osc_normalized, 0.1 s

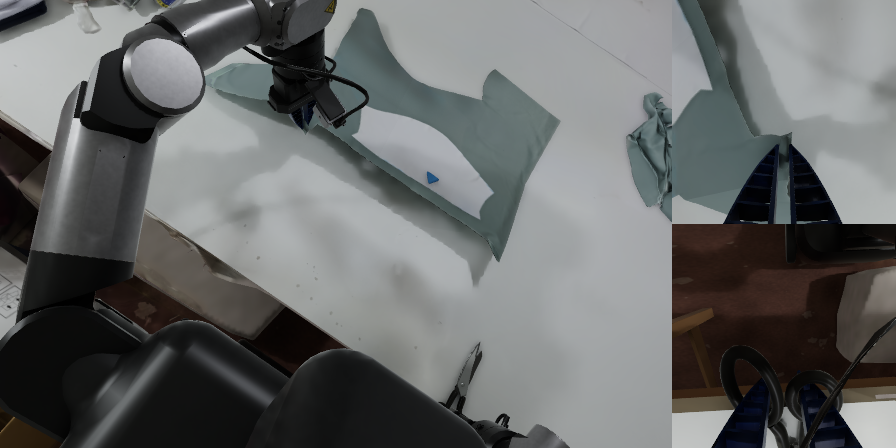R 174 -366 -7, 1 0 -100, 4 100 0, 25. L 492 237 130, -7 -25 -97, -95 30 0, 9. Camera 113 88 877, 31 -3 -95, 54 -82 20

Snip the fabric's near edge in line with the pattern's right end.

[-0.001, 0.000, 0.051, 0.000, 0.000, 0.000, 1.00, 0.000, 0.000, 0.000, 0.000, 0.000, 0.000, 1.00]
